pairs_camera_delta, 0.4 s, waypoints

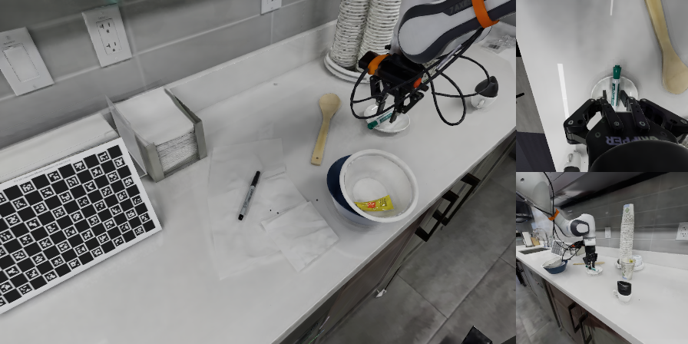R 340 -153 890, 0 69 72, -67 -53 51, 37. Camera 590, 2 -67 -74

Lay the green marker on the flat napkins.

position x=-1 y=+4 z=+10 rotation rx=+1.1 ry=-0.5 rz=+0.4 grip=-37
